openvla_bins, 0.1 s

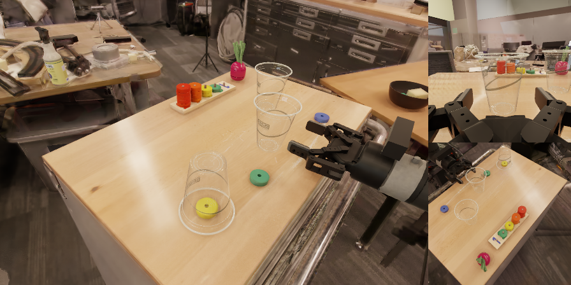R 173 -14 503, -79 -40 47, 61 -47 64, 85. Camera 349, 4 -79 -61

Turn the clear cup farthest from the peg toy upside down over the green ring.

121 124 130 128 128 128 254
